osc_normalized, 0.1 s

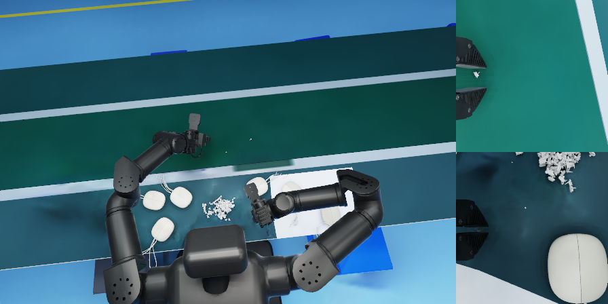R 205 -186 43, 0 0 -100, 27 -96 0, 7. L 634 39 48, 42 -13 -90, -28 -96 1, 28. Camera 51 -48 1270, 37 -2 -93, -11 -99 -2

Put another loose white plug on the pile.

[0.000, 0.000, 0.000, 0.000, 0.000, 0.000, 1.00, 0.014, 0.000, -0.008, 0.000, 0.000, 0.000, 0.47]
